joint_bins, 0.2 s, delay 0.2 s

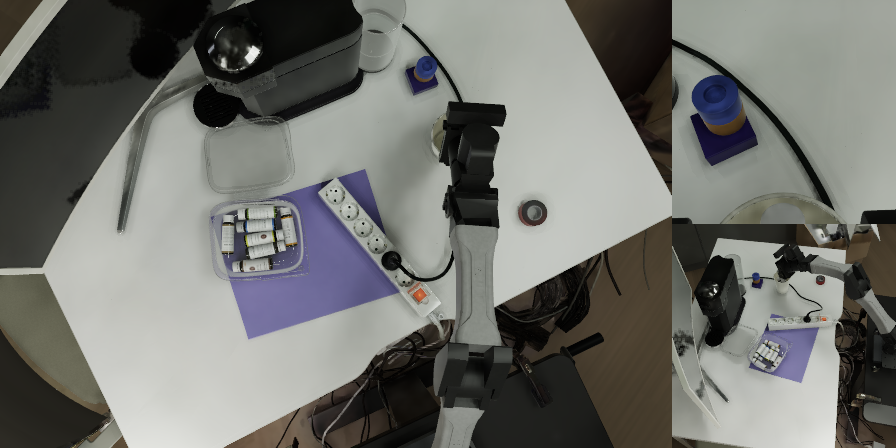R joints -29 144 126 -21 0 0, 564 -313 112, 68 -37 -64, -48 -88 0, 19. Camera 442 -9 1303, 5 -3 -100, -42 -91 0

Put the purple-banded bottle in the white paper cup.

128 128 128 128 128 128 0
